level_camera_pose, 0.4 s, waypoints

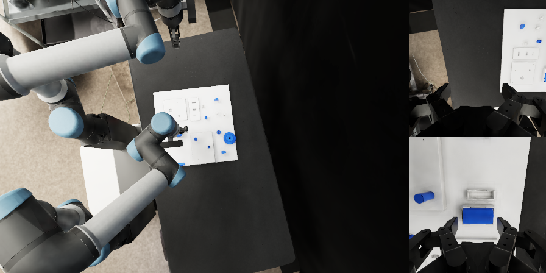R -141 1013 116, 0 100 0, -99 0 -11, 64. L -108 780 461, 0 100 0, 10 0 -100, 85. Camera 1081, 0 100 10, 100 0 0
R465753279500600500401500489064 L473695365500600500510500400085

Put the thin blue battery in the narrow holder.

R470758251500600500401500489064
